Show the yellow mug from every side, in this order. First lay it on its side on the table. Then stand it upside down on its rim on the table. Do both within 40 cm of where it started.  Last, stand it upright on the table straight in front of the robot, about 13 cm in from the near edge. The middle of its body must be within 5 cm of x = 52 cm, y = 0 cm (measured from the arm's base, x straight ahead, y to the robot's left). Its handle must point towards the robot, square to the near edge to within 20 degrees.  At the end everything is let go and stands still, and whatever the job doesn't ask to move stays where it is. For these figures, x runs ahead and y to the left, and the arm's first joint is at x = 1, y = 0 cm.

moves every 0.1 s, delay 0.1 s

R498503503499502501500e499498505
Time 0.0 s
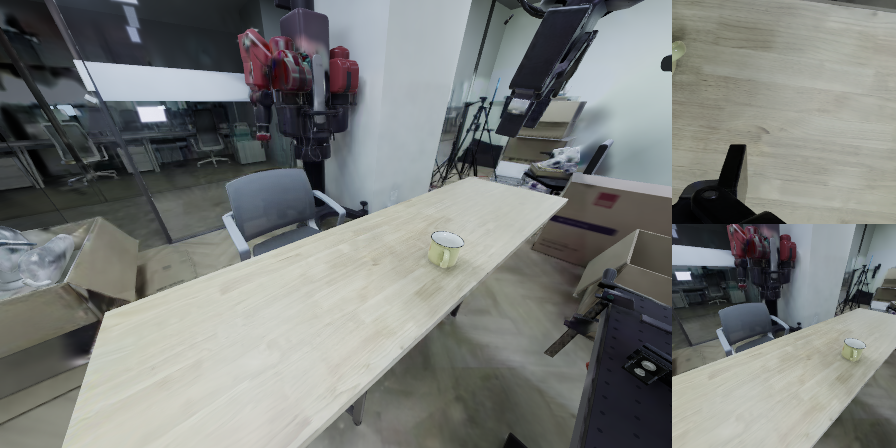C530 R556510325492599513426503433088e643426231

R492513510496506504500e494493517
R485527521493513508500e487486535
R482542533490520510500e478483552
R486554541490526510500e471484561
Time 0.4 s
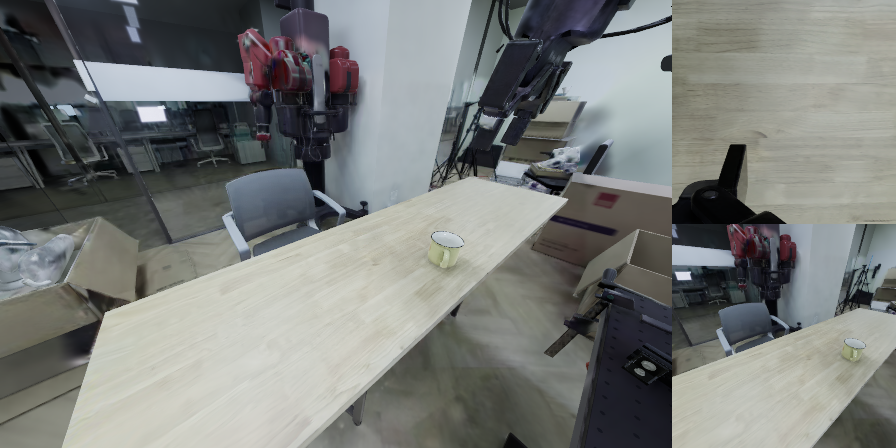C530 R552521333485599506414490449088e637423242

R496564547491531508500e463489564
R511572551494534504500e457496563
R526575553497535500500e452503560
R540570552501535496500e450509553
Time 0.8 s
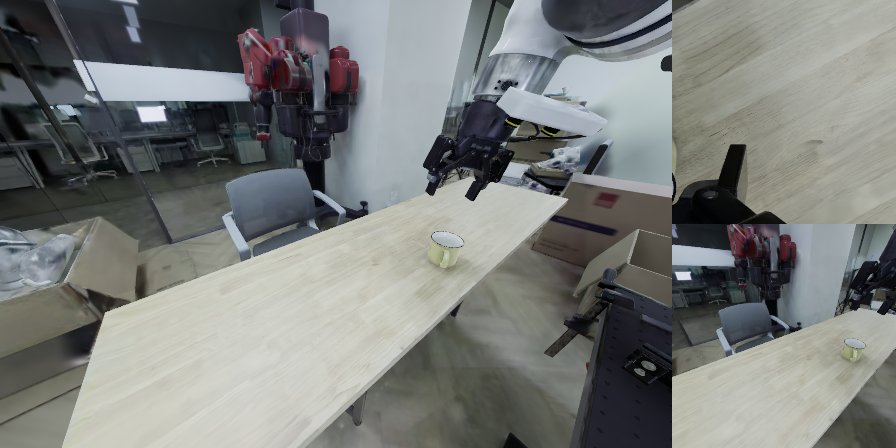C530 R557550353481598505402481499088e621421266

R549559547505531494500e453513543
R550544539507526493500e461515532
R543527530507519494500e468513520
R526514518505511496500e479508510
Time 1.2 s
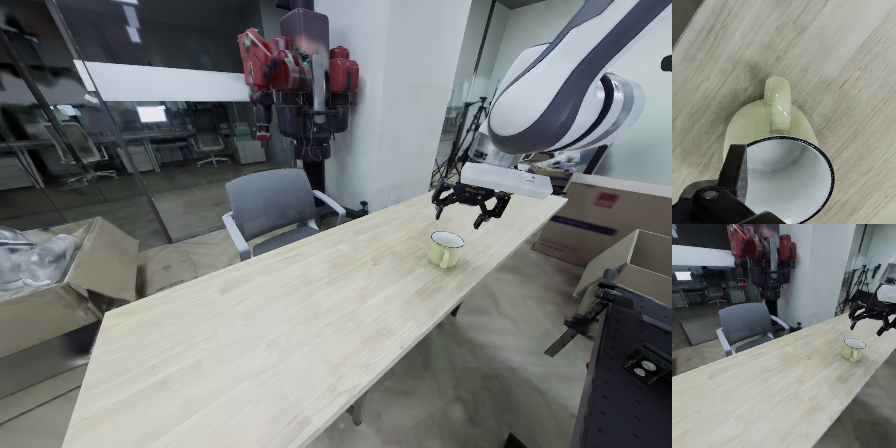C530 R578571370495598518407489536088e605425281

R509504507502504499500e493503504
hold
hold
hold
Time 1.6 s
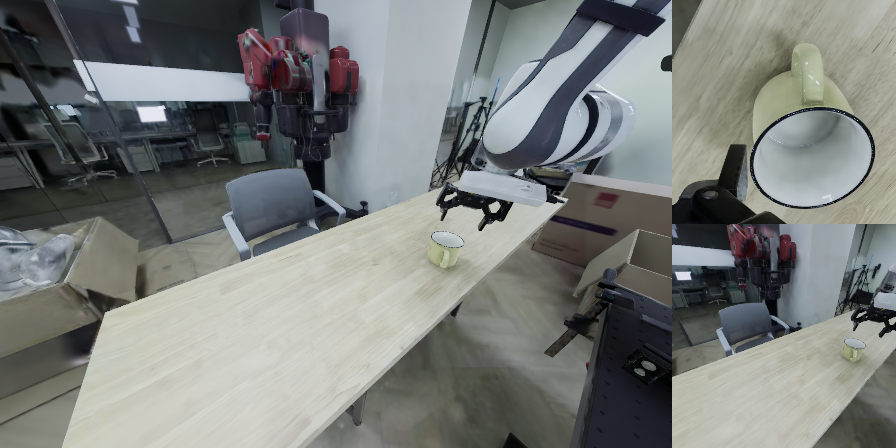C530 R580572372497598520409489539088e601427283

hold
R499514499499500498461
R498530499498499496461
R498538501498500495464
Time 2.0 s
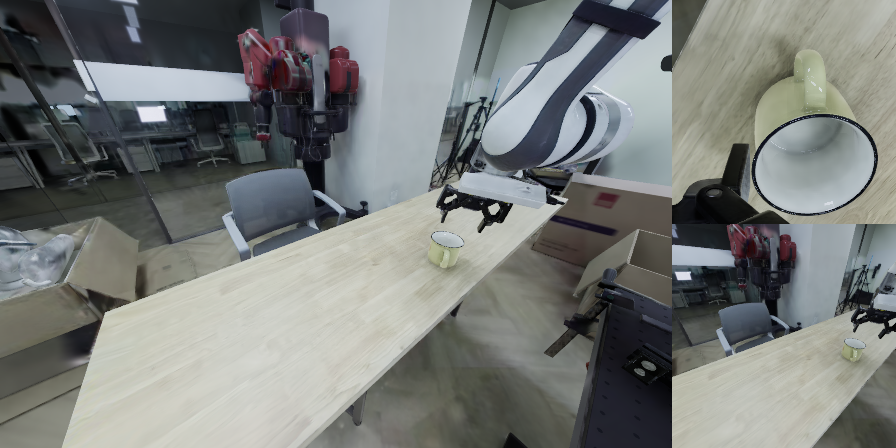C530 R580577371499598518408492539076e598429285

R497536503499500495474
R497531502498499496483
R498529501499500496492
R498521503
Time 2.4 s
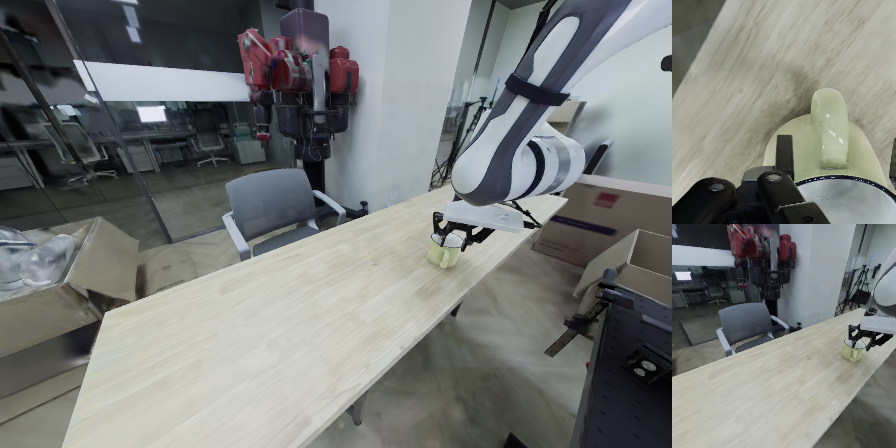C530 R579591371506599516408500539049e587437293

R498516503
R500514503
R503515504
R501514504
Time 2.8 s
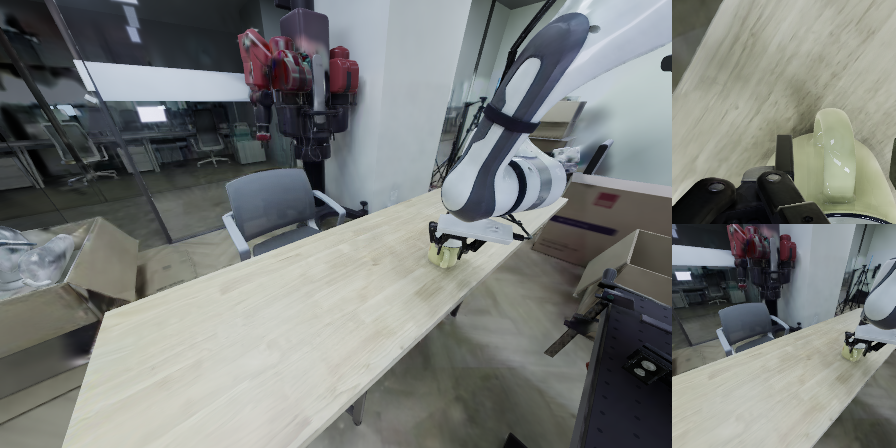C530 R580597371507598516408500539049e584441297

R498509502
R500508503
R501508503
R500509503
